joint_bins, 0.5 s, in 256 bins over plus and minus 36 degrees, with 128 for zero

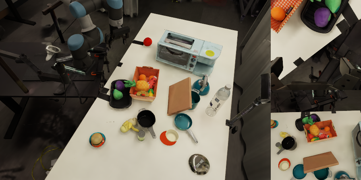R joints -204 -114 116 -90 -91 15, 337 -6 348, -4 0 -100, -63 -78 2, 85. Camera 773 -769 1056, -23 55 -80, 92 38 0

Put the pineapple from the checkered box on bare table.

137 183 114 96 116 35 255
